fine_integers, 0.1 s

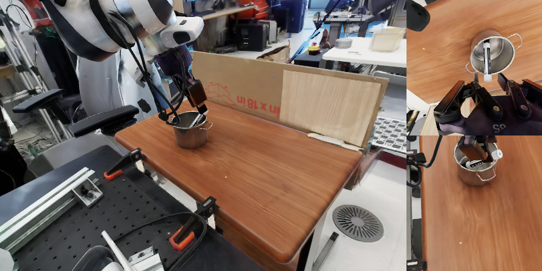R 515 75 103, 30 -8 -95, 30 96 1, 47. Camera 171 -356 360, 53 66 -53, 73 -68 -11
51548,7459,10313,4246,27946,-514,4666

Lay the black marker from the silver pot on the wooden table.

52945,7343,9011,4175,27905,-659,4648
